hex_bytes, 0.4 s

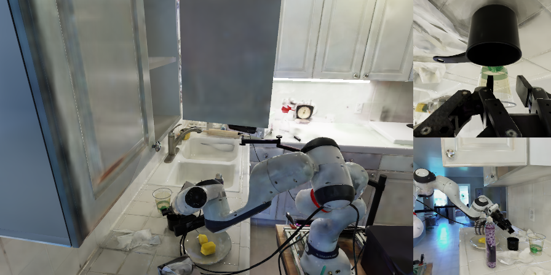R -149 712 934, -33 66 67, -88 4 -47, 28. Camera 820, 0 37 93, 100 0 0

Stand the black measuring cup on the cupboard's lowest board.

7FF7F97F97F37F67FFA9B
